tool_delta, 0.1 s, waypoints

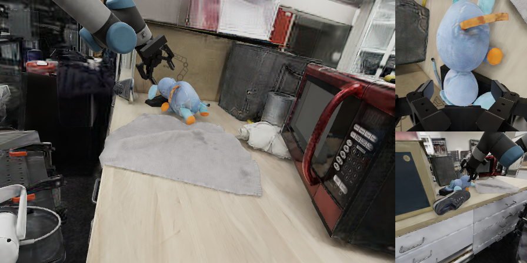R -104 156 927, 51 75 42, -58 66 -48, 85. Camera 297, 7 36 93, 98 -18 0

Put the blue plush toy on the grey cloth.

R495498582499499498500
